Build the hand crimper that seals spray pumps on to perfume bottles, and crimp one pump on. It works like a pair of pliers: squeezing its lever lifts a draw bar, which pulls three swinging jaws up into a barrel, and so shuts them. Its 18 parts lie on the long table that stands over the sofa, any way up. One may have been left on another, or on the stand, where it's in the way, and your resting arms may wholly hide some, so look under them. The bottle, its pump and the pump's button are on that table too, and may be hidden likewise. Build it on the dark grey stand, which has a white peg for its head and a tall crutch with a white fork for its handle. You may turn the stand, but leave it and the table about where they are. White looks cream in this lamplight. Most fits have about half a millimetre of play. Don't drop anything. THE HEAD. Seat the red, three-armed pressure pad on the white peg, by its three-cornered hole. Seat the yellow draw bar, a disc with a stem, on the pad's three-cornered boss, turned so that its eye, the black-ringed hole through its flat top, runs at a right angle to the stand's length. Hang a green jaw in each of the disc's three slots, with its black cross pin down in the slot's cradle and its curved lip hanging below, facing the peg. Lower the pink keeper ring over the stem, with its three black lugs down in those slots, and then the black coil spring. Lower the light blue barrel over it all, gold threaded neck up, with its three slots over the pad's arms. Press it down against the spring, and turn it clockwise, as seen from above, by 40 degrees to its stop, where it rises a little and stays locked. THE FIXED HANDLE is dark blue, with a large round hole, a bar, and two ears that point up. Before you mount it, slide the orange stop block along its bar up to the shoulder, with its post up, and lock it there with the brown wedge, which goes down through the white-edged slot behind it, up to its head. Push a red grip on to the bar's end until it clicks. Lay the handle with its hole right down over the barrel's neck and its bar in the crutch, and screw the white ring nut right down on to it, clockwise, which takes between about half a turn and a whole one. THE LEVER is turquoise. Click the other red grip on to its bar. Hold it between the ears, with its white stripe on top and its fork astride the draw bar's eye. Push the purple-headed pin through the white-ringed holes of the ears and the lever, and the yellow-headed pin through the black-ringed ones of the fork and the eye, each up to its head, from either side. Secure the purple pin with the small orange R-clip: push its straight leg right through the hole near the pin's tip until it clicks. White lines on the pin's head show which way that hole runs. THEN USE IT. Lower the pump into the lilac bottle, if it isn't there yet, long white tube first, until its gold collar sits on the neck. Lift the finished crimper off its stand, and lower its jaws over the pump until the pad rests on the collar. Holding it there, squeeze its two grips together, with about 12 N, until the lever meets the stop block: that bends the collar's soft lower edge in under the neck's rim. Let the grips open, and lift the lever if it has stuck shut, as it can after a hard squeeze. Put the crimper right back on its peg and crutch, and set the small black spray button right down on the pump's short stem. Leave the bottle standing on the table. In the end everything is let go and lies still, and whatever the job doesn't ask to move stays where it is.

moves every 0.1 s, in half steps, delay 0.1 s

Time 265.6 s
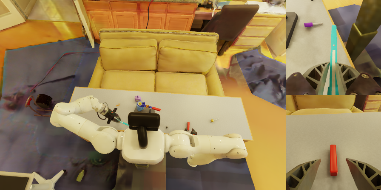C561 R600812339518550585598500480040e620702282 L449803352564572473461500408012e387687324

R501516522502500500493
R503514518
R503516518
R503514520
R501512516
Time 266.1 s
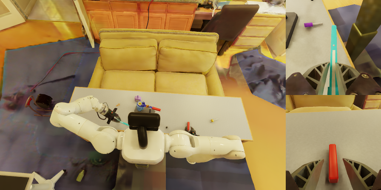C561 R600816344518550585598500479034e620705281 L449803352564572473461500408012e387687324

R501510514
R501508512
R501506512
R501506514
R501506512
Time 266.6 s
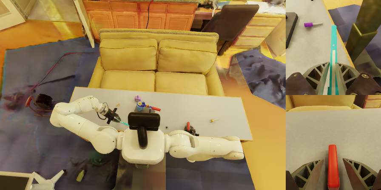C561 R601818347518550585598500479034e619707281 L449803352564572473461500408012e387687324

R499502508
hold
R498500502498500502466
R498500500498500502466
R498498502500498500481
